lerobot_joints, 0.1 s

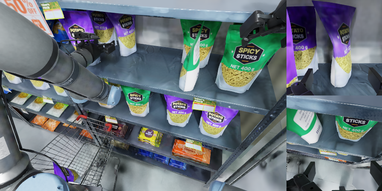R joints 76 -126 111 -103 -83 -12, 371 -231 324, 48 0 -88, -1 -100 0, 88. L joints 79 -66 127 -232 -91 -1, 653 311 171, 97 -20 -15, -20 -98 0, 87. Camera -39 15 559, 66 13 -74, 12 -99 -6
{"right_j1.pos": 76.3, "right_j2.pos": -125.6, "right_j3.pos": 111.0, "right_j4.pos": -103.4, "right_j5.pos": -83.4, "right_j6.pos": -12.5, "right_grip.pos": 100, "left_j1.pos": 78.8, "left_j2.pos": -66.4, "left_j3.pos": 127.1, "left_j4.pos": -232.4, "left_j5.pos": -90.6, "left_j6.pos": -0.7, "left_grip.pos": 100}

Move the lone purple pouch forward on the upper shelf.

{"right_j1.pos": 76.3, "right_j2.pos": -125.6, "right_j3.pos": 111.0, "right_j4.pos": -103.4, "right_j5.pos": -83.4, "right_j6.pos": -12.5, "right_grip.pos": 100, "left_j1.pos": 78.6, "left_j2.pos": -65.5, "left_j3.pos": 125.4, "left_j4.pos": -231.8, "left_j5.pos": -90.4, "left_j6.pos": -0.8, "left_grip.pos": 100}
